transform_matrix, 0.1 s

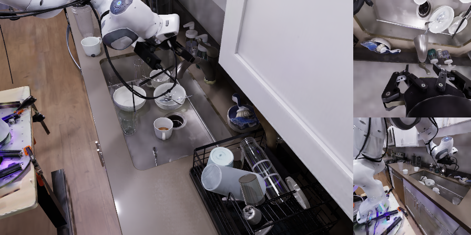R 775 -120 222, 66 14 -73, -20 98 0, 81. Camera 404 -938 805, 26 65 -72, 93 -38 0
matrix: -0.720 -0.205 0.664 0.775 -0.148 0.979 0.142 -0.120 -0.678 0.004 -0.735 0.222; gripper: 0.081

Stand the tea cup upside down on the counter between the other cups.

matrix: -0.723 -0.384 0.574 0.728 -0.303 0.923 0.236 -0.128 -0.621 -0.003 -0.784 0.190; gripper: 0.088
